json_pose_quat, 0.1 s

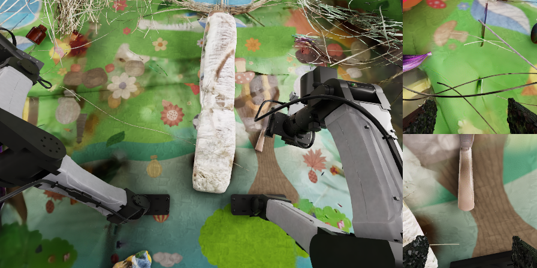R 230 -243 130, -12 4 -99, -34 -94 0, 68. L 458 619 131, 33 75 -57, 91 -41 -1, 60. Camera 145 1 635, 18 -1 -98, 0 -100 1
{"right": {"position": [0.230, -0.243, 0.130], "rotation": [0.011, -0.983, 0.171, 0.060], "gripper": 0.068}, "left": {"position": [0.458, 0.619, 0.131], "rotation": [0.255, -0.745, -0.481, -0.385], "gripper": 0.060}}

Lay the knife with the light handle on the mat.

{"done": true}
